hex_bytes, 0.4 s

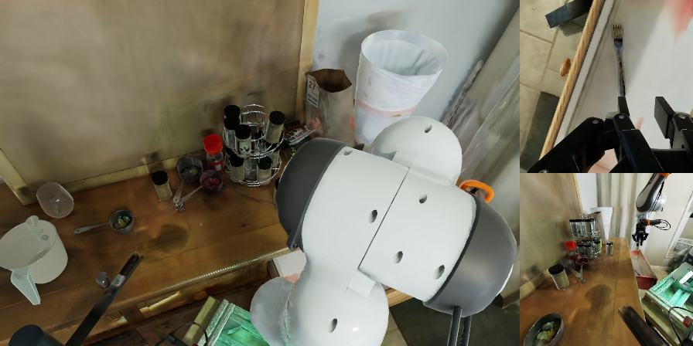R 303 862 452, -7 99 -11, -66 4 75, 30. Camera 898, 1 78 63, 100 -2 0

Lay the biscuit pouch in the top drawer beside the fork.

73F9DD7127F57CD85F31B
